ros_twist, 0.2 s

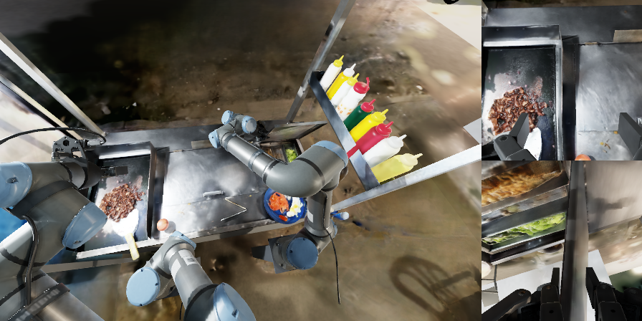R 646 -328 165, 0 -81 -58, 95 -18 24, 28. L 374 365 420, 49 1 -87, -1 -100 -1, 88. Camera 67 3 982, 46 -15 -88, -17 -98 8

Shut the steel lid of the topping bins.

right_twist: {linear: {x: -0.052, y: -0.004, z: -0.028}, angular: {x: 0.04, y: -0.26, z: -0.20}}
right_gripper: {position: 0.031}
left_twist: {linear: {x: 0.000, y: 0.000, z: 0.000}, angular: {x: 0.00, y: 0.00, z: 0.00}}
left_gripper: {position: 0.088}
